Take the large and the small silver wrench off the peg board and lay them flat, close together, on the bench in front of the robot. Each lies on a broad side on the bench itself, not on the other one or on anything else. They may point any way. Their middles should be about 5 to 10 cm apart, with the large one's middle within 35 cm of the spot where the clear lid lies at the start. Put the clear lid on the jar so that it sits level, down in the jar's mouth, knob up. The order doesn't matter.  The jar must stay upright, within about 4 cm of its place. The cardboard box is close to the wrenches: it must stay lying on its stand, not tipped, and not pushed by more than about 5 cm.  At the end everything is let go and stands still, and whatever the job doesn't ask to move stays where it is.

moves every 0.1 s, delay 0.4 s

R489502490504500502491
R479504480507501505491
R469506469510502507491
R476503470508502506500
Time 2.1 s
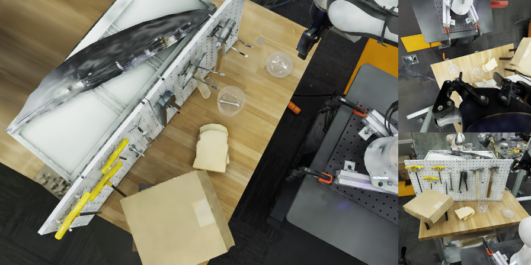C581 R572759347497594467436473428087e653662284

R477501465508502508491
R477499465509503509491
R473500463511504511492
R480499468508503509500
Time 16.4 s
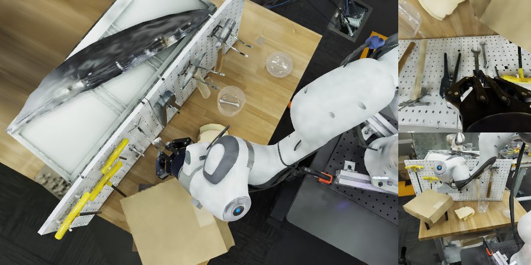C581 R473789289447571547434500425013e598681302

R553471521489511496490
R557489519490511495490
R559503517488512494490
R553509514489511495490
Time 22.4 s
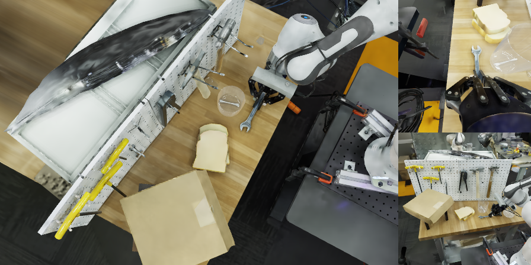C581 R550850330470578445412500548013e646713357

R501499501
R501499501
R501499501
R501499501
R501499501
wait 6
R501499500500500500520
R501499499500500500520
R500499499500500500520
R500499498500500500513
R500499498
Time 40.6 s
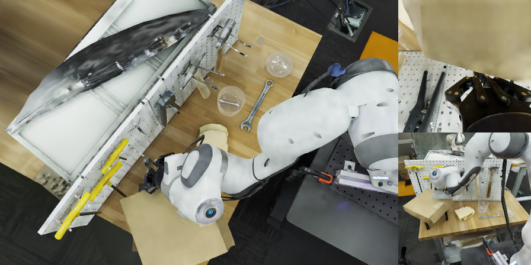C581 R464811278453580537439500421012e583693292

R498503504
R498503503
R498503501
R498503499
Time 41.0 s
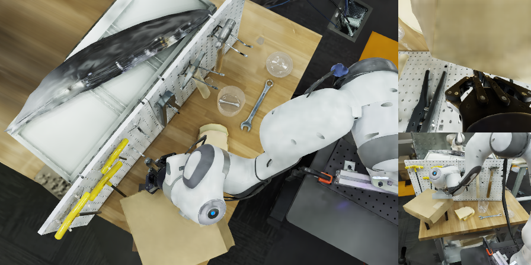C581 R465810278452580537438500421012e584692291

R498503498
R498502498
R498502498
R498501498
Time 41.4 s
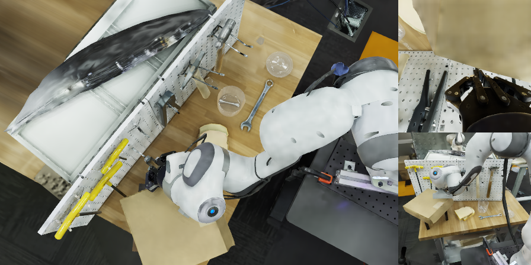C581 R465810280453580537438500422012e584692292

R497500498
R497500499
R497499499
R497499499
R504486506
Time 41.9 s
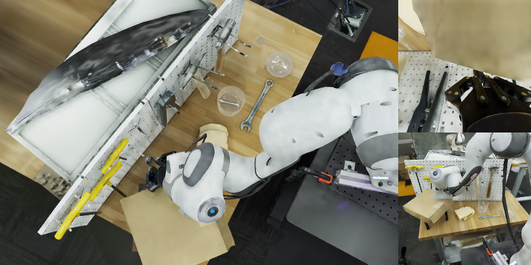C581 R465811280453580537438500422012e584692292

R512473513
R525470520496503499490
R538469526492506497490
R547474526490507496490
R555482526488509495490
R560488524486510494490
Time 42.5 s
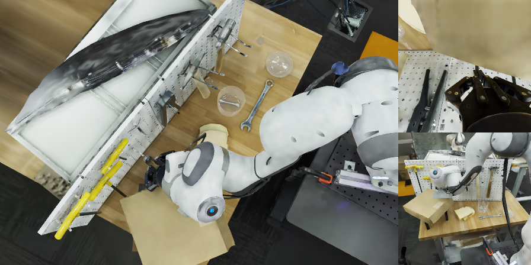C581 R464808281452579537438499422012e585691293

R556493520487510494490
R557497519486511495490
R558500518484512495490
R553501514486510496490
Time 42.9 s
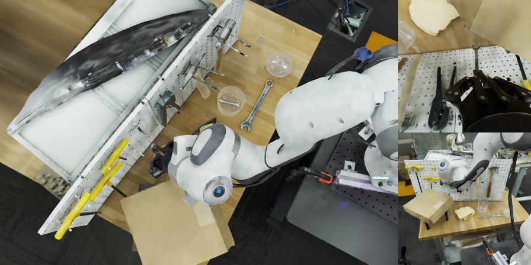C581 R472802288456583533432492427012e592684296

R554503515486511496490
R556504515485512496490
R551504513486511496490
R552504514486511497490
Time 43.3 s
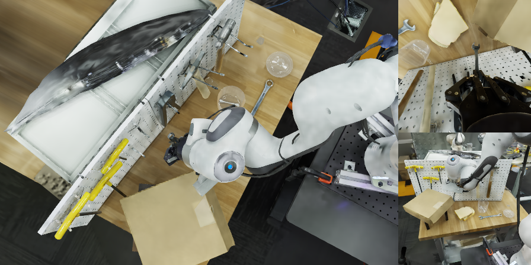C581 R484803294462589525424486436012e600679299

R554506515485512497490
R549505513487511497490
R551505514487512497490
R552506515486513497490
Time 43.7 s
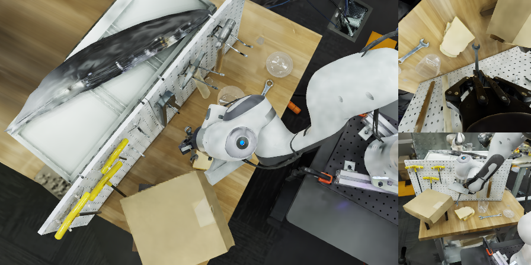C581 R495806298468594515417480447012e605676302

R548505514488512498490
R550506516488512498490
R552508517487513498490
R547507516489512498490
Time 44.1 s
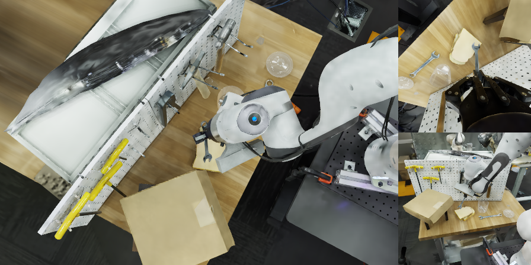C581 R507810301473596503412476460012e611674305

R549509517488512498490
R550512517487513497490
R544512513487512498490
R545515512486513498490
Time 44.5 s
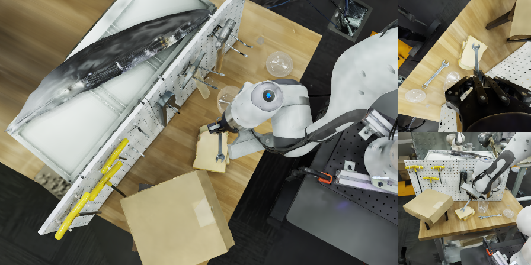C581 R518813304475597492407474473012e617673310

R546517510484514498490
R541516507485512498490
R543517508483512498490
R544519507482513497490
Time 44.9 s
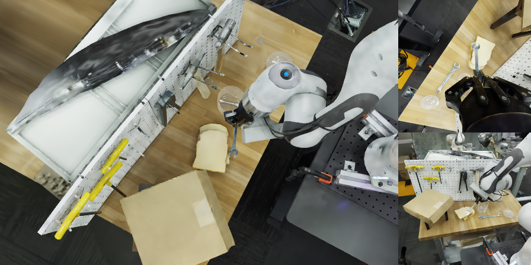C581 R530815309477596484404475487012e625672316

R539516505484512497490
R539518504482513497490
R539521504481514497490
R533518501484512498490
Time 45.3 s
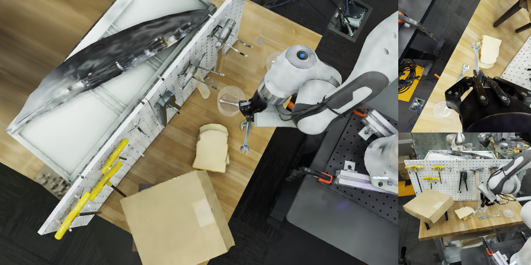C581 R541819314477594474403476501012e633675324

R533523503482513498490
R533527504480515497490
R530534507478516496490
R524537510477517497490
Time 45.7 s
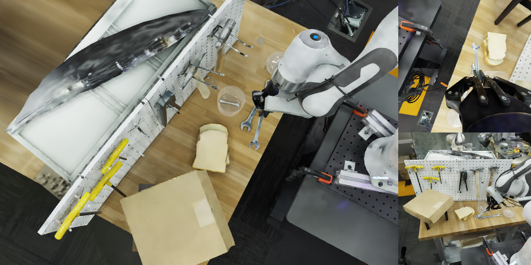C581 R551824319476590463403481515012e642680333

R513528506481513499490
R507526503482512500490
R504523501484511499490
R505522501486510499490
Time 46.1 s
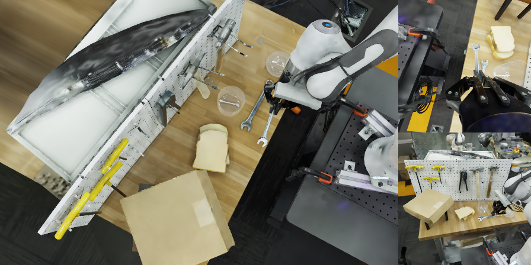C581 R561832322474584453405488530012e650687341

R505518500488508499490
R504516497491506499490
R504514495494504499490
R504513494495503499490
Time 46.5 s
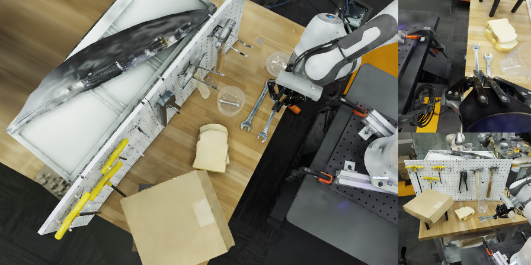C581 R564840326470577444409495542012e654698349

R504511493496502499490
R504511493497501499490
R503511493497501499490
R503512493
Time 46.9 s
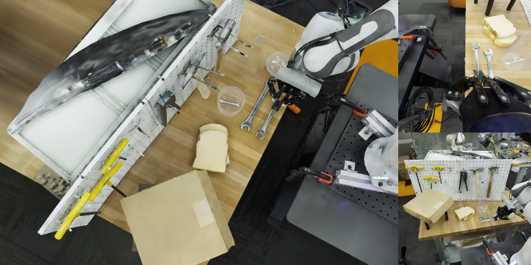C581 R564844327467573441412498547012e656705353

R504511493
R504508494
R504506494
R504504494
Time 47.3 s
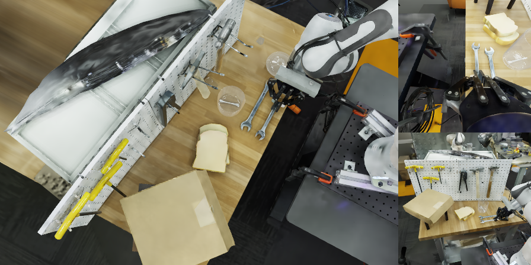C581 R564847327467573440412498547012e656707354

R504503494
R505503494
R504503494
R504502495
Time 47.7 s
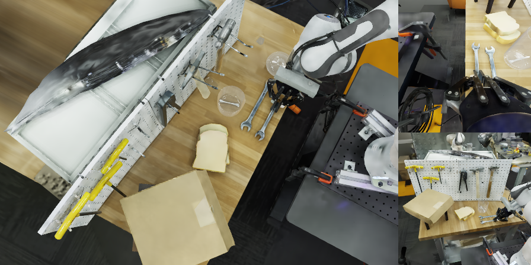C581 R564848327467572439412499547012e655708355

R502500497
R502499498
R502498499
R502499500
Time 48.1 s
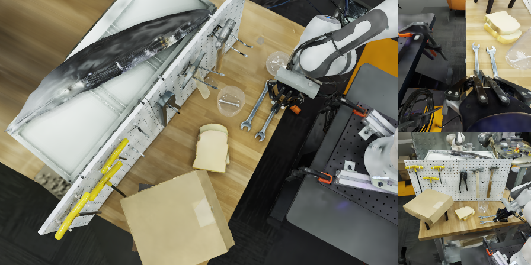C581 R565849326467571438412500547012e654709355

R502498499
R502498499
R502498499
R502498500
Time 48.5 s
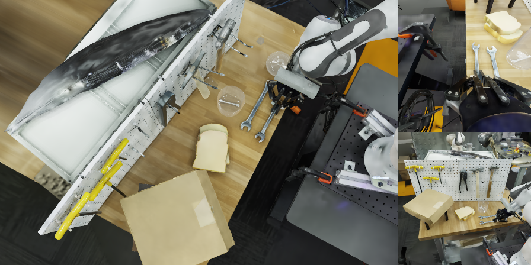C581 R564850326467571438412500548012e653709355

R502498501
R502498501
R502498501
R501499501
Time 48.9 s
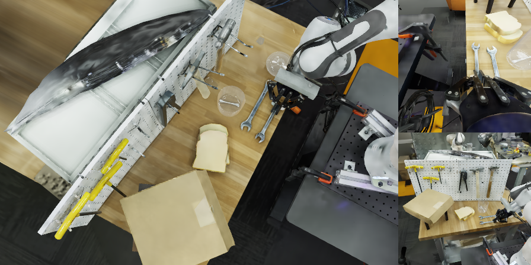C581 R565850325466571438412500548012e653709355

R501499500
hold
hold
R499500500500500500522
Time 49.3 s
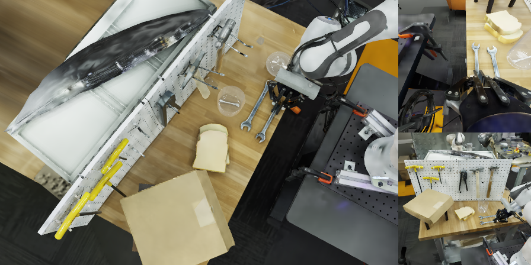C581 R565849325467572439412500548012e653708355

R499500500500500500522
R499500500500500500522
R499500500500500500513
hold
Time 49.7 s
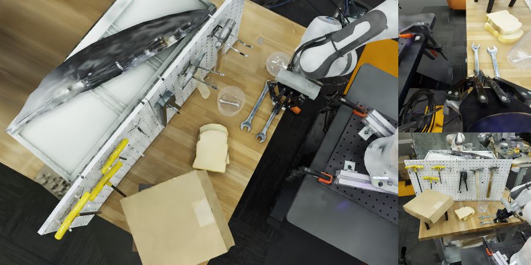C581 R565849325467572439412500548012e653708355

hold
hold
hold
hold
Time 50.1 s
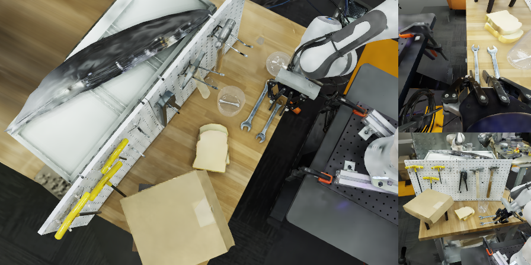C581 R565849325467572439412500548034e653707355

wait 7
R500481501504498499500
R501461503509496499500
R504455509516493497500
R512456515522491495500
R520468520525490493500
R521478522526489492500
R520485525527489493506
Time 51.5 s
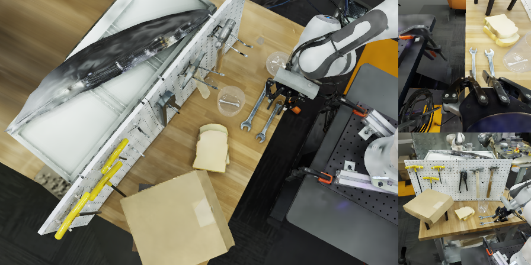C581 R562845326467573441411497546034e652703352

R515488526528488493506
R512490527528487494508
R512491529528487494500
R510492531528487494500
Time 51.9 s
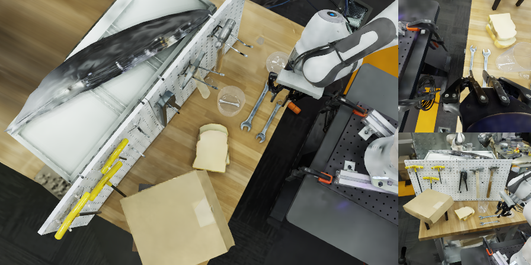C581 R565835331475586455407491535034e647686340

R509492531528487494500
R507492531527487495500
R505492530527488496500
R503493529526488496500
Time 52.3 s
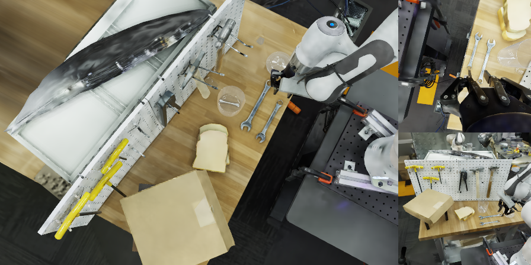C581 R568832338483596477403488521042e637676327

R503496529526488496500e446502458
R503498529526487496505e428512448
R504502528523488496505e414523438
R503501528521488496505e416527437
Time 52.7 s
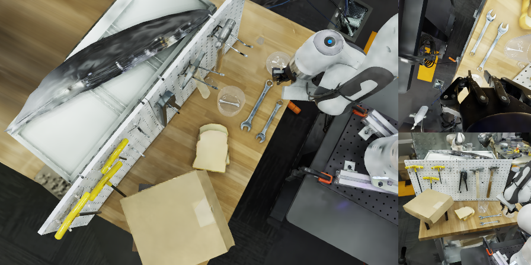C581 R571831347490599501401490505042e626672316

R503502530521488495500e404540423
R504502529519489495500e414539431
R503500533519490495500e415546426
R500499538519490494500e422550427
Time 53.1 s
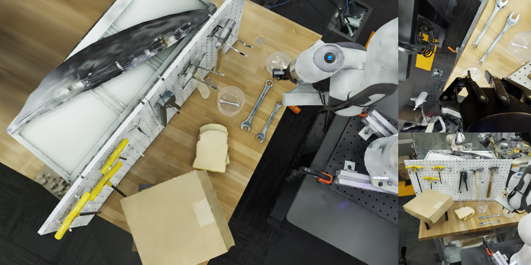C581 R571830350491598515400491498046e616672307

R499500538519490494500
R500503535517491493500
R503504534516492494500e455549457
R503503532513494494500e468538471
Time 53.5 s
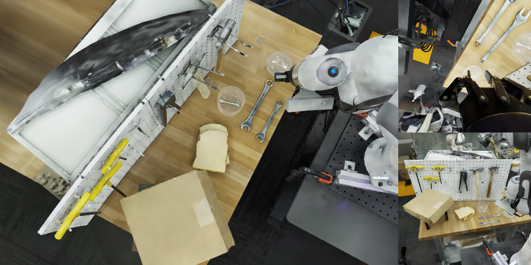C581 R572831351489596525401491492047e601677294

R504500525510494495500
R504498519506496496500
R502496517505496497500e493509495
R501494517505497497500
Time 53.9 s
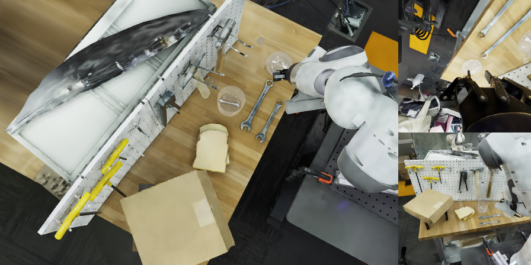C581 R571831356490592537401495485047e587688278

R501494516504497498500
R501495514504497497500
R501496512503498498500
R500498509503498498500
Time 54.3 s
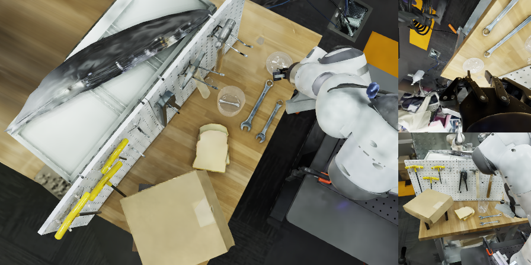C581 R572832358491591540402497483047e583693275

R500500506
R499501504
R499501502
hold
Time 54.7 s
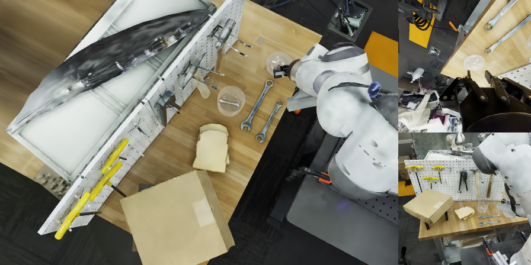C581 R572831360491591541402499481047e583693275

hold
hold
hold
hold
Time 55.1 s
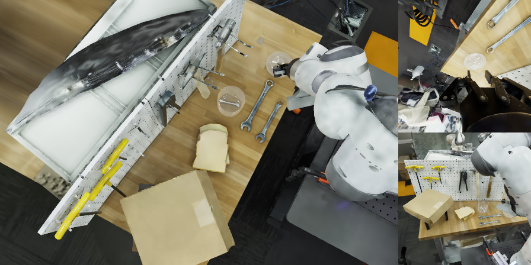C581 R572831362492590543402501479047e582694274

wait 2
R498511505
R496520509
R495527513
R496531515e481526524
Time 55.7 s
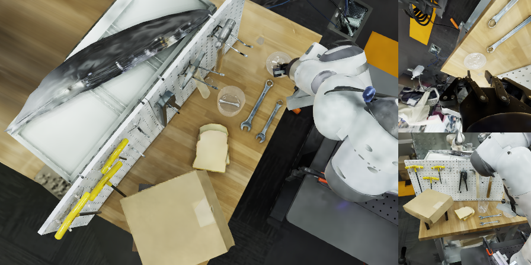C581 R572831362492590544402501480047e582695274

R497530515e484523526
R498526512
R498520509
R498512506
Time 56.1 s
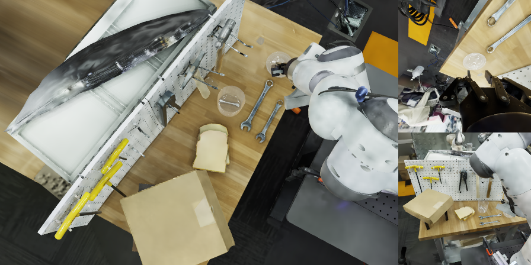C581 R571834363492589544402500481047e580698275

R497511505
R497511504e499503517
R498513504e499503519
R499514504
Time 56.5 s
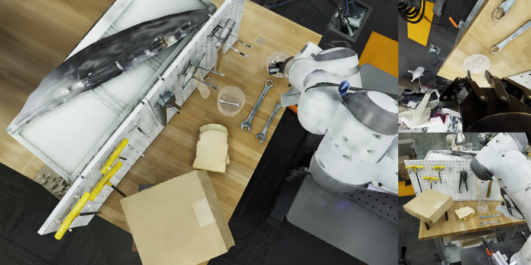C581 R571841367493589544402501482047e576703279

R500512504
R500509504
R499507503
R499506502
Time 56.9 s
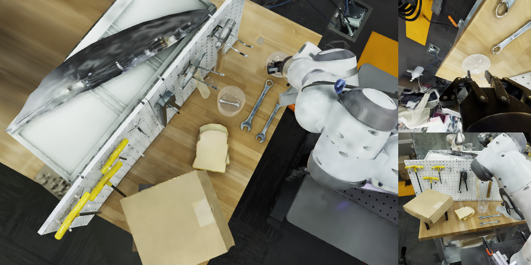C581 R570843368492589545402500482047e575705281

R499505501
R499505501
R500505501
R500504501
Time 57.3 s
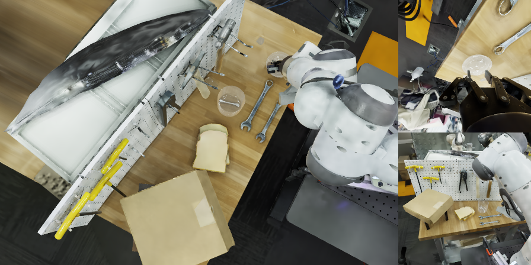C581 R570844369492589544402500482047e575706283

R500503501
hold
hold
hold
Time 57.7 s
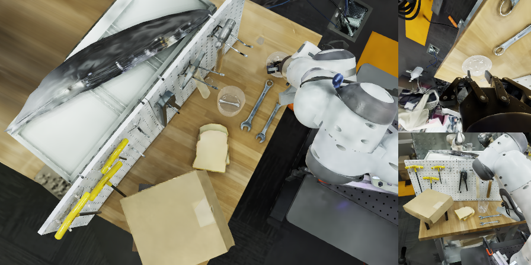C581 R570845369492590544402501481047e575706284

hold
hold
hold
R500499499500500500460
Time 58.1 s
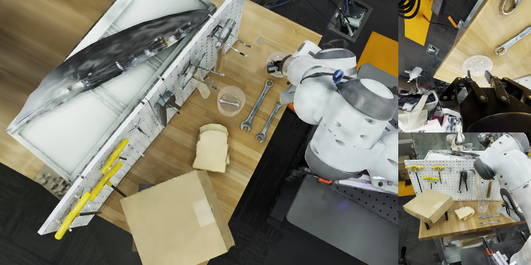C581 R570846369491590543402500480047e575706286

R500499499500500500460
R500499499500500500460
R500499499500500500469
R501498497500500499474
R501498497500500499474
R502498498500501499474
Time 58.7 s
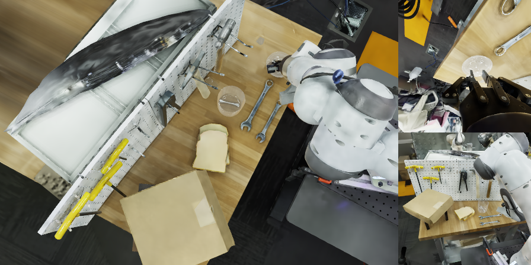C581 R570845369491590543402500480028e575706286

R502498498
R502498498
R502498498
R502498498
R502498498
R502498498
R502498498
R502498498
R501498498
R501498498
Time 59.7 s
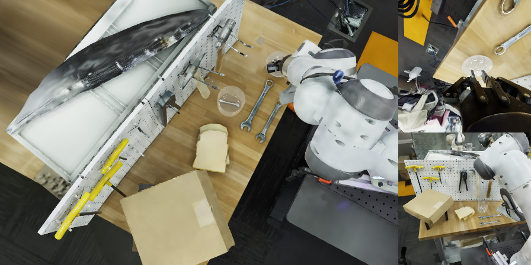C581 R570845369491590543402500480026e575706286

R501498498
R501498498
R501498498
R500498498
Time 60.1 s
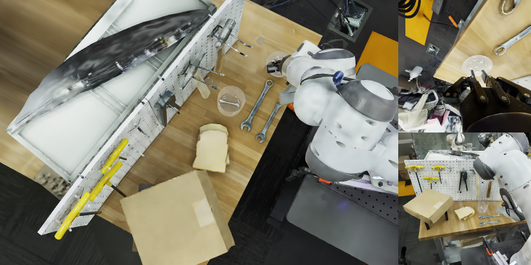C581 R570845369492590543402501480026e575706285

R500498499
R499498499
hold
hold
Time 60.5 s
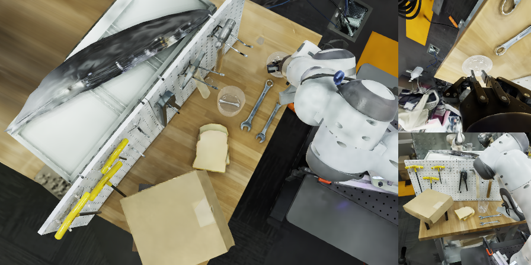C581 R570845369493590543402501481026e575705285

hold
hold
hold
R499486498
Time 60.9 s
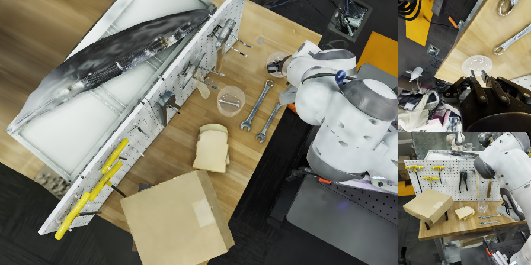C581 R570845369492590543402500481026e575704285

R498471496499499500490
R495451490
R492436483496499500490
R485429474495499500490e592404502
R481427466493498500490
R475442459491497500490
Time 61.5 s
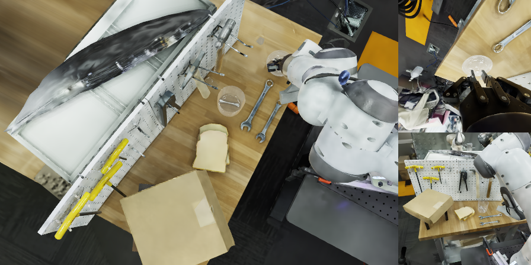C581 R570841369492589544402501481026e578700284

R472457456491498501490
R468469460492498501490
R465478467494498501490
R461484473496498500490
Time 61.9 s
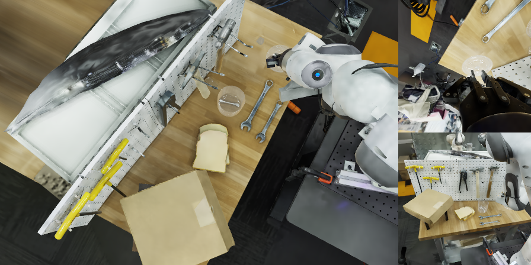C581 R566822365494590544402503480026e597680281

R457486477
R463487490
R460487490500499501490e496501498
R457487488499500501490e494502496
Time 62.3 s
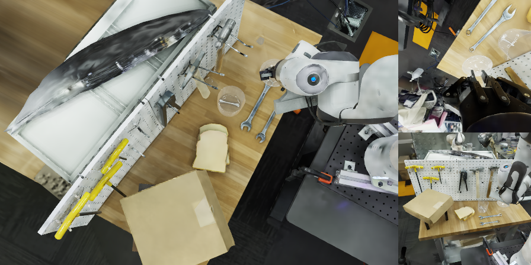C581 R559814350493594535402501478026e617667283

R453487484498500501490
R450488485498499501490
R452490489
R457493494499499500490
